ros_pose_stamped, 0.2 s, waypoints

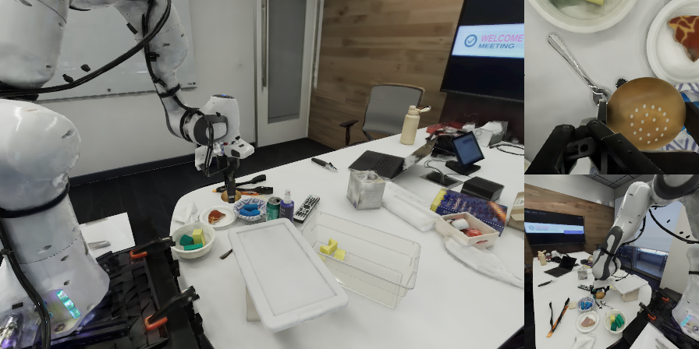R 463 240 162, 0 1 -100, 33 95 0, 72. Camera 138 -520 655, 46 77 -45, 86 -51 0
pose: {position: {x: 0.4631, y: 0.2398, z: 0.1616}, orientation: {x: -0.165, y: -0.986, z: -0.002, w: 0.001}}
gripper: {position: 0.0717}

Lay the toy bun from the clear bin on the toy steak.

pose: {position: {x: 0.4575, y: 0.2771, z: 0.1507}, orientation: {x: -0.214, y: -0.977, z: 0.001, w: 0.002}}
gripper: {position: 0.0316}
